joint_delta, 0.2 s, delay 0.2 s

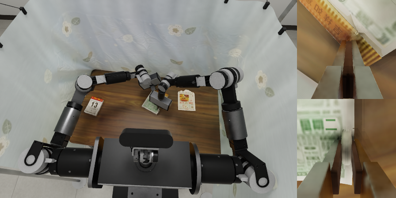R joints -147 -106 -55 85 -31 44 84, 425 -72 28, 0 0 -100, -47 -88 0, 8. L joints -6 102 24 -57 -115 50 106, 582 -47 37, 9 -38 -92, -20 90 -39, 0. Camera -92 -7 1182, 45 1 -89, 4 -100 1

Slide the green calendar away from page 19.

R500500500501499499502492 L502501501502500500501500
